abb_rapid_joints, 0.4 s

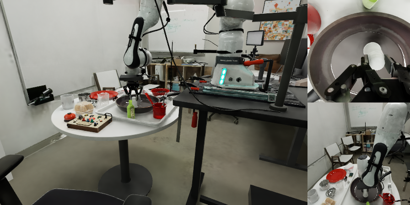R joints 13 50 -7 -117 21 166 59, 541 31 91, -2 0 -100, 95 33 -2, 37. Camera -16 935 430, 39 -86 -33, -91 -42 0
MoveAbsJ [13.4,50.1,-7.1,-117.4,21.5,165.6,59.4], vmax, fine, tool0;
g_MoveTo 37.0;

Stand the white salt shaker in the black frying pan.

MoveAbsJ [12.7,54.3,-6.5,-113.7,21.9,167.2,59.6], vmax, fine, tool0;
g_MoveTo 0.3;
